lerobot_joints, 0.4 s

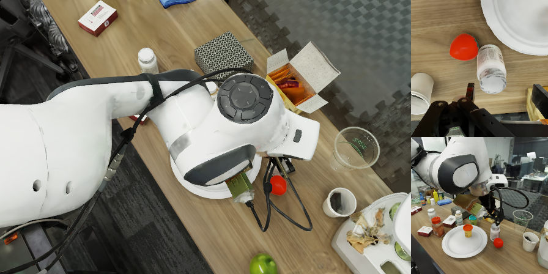R joints -2 31 -4 -103 0 152 1, 734 -73 119, 32 -5 -95, 14 99 0, 66. Camera 468 -210 833, 20 32 -93, 84 -54 0
{"j1.pos": -2.1, "j2.pos": 31.3, "j3.pos": -3.8, "j4.pos": -102.5, "j5.pos": 0.4, "j6.pos": 152.3, "j7.pos": 1.1, "grip.pos": 81}

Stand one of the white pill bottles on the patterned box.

{"j1.pos": -3.7, "j2.pos": 31.2, "j3.pos": -2.8, "j4.pos": -102.5, "j5.pos": 1.0, "j6.pos": 153.2, "j7.pos": -1.8, "grip.pos": 81}
